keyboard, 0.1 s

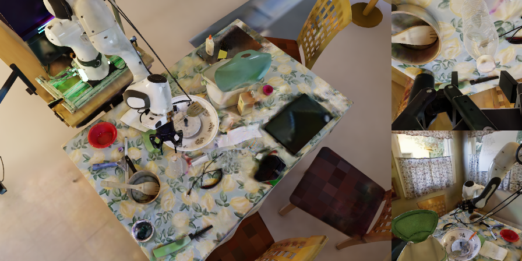R -116 1134 461, 7 88 -47, 99 0 16, 55. Camera 1369, 0 90 44, 100 0 0

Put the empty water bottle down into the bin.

-
